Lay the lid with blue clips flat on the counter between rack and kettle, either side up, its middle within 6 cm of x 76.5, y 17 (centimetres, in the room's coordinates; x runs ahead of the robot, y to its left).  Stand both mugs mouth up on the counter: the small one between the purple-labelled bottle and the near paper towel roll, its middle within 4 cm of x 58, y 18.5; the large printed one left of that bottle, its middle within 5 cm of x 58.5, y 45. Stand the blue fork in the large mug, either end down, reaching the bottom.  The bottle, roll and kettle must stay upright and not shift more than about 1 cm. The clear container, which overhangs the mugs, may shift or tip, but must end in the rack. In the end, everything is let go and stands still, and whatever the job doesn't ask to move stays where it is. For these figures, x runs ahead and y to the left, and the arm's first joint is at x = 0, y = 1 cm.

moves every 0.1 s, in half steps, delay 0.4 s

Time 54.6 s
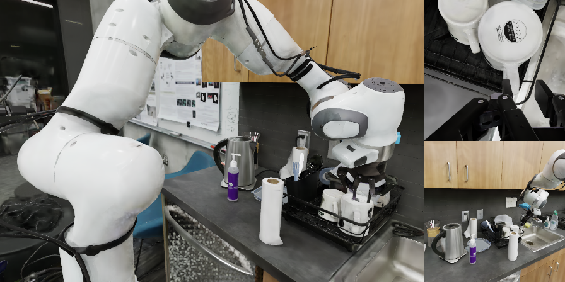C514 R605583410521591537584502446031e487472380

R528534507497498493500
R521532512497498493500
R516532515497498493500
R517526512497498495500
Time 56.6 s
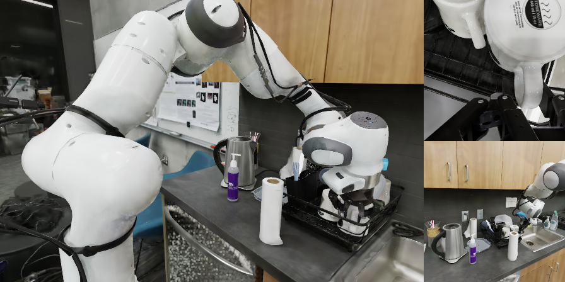C514 R604602414522591536584502445031e492480386

hold
R498496501
R496496502
R496498502
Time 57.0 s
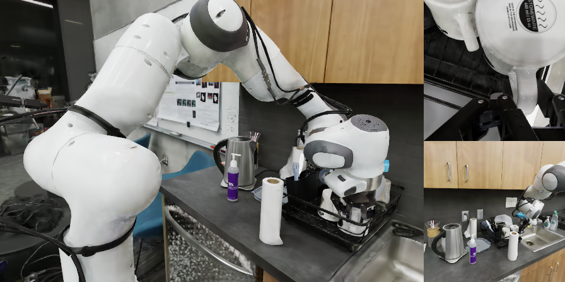C514 R606603414523591535584500446031e494481387

R496498500
R496498500
R496498500
R496498500
R496498500
R496498500501500502468
R496498500501500502468
R496498500501500502471
R496498500501500502481
R496498500501500502482
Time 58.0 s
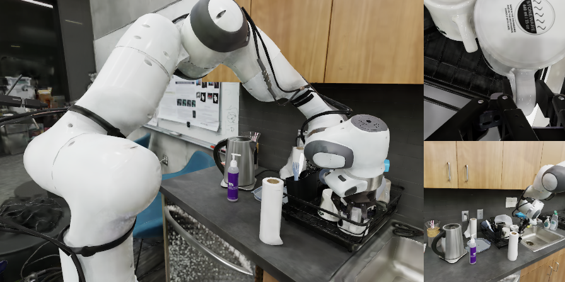C514 R606603414523591535584499446030e494482387

R496498500501500502482
R496498500
R496498500
R496498500
R496498500
R492484497
R488470492
R484450490
R483434486
R478412481
R476396480
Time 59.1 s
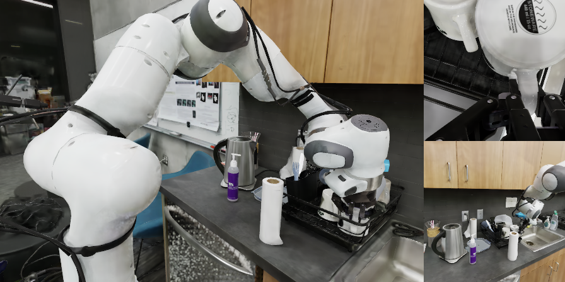C514 R606603414523591535584500446017e494481386

R467378471
R457366465
R462398471
R473430484
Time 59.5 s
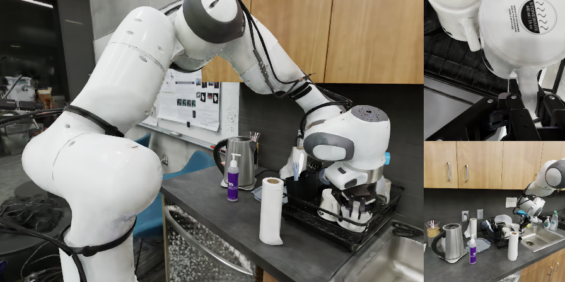C514 R605596413523591535584499446017e490477384

R484462494
R495480498
R503486501
R506486504
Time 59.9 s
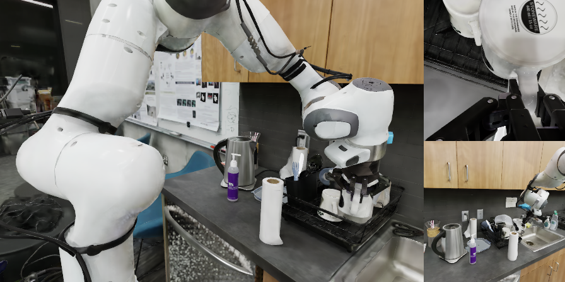C514 R601581409523591535584500446017e484468377

R508486503
R510486502
R509488500
R509492500
